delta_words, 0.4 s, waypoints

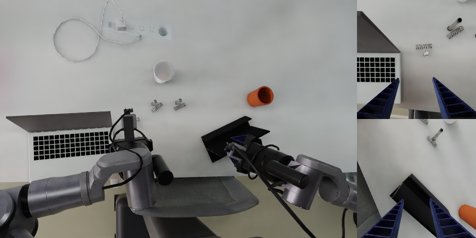R 381 752 5, -29 91 31, 32 -21 92, 50. L 33 788 24, -5 93 37, 99 0 12, 64. Camera 912, 25 96 12, 97 -25 0

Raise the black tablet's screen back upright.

R right 57 down 8 away 2 tipaway 3 ccw 25 tipright 14 close 1 L right 0 open 1
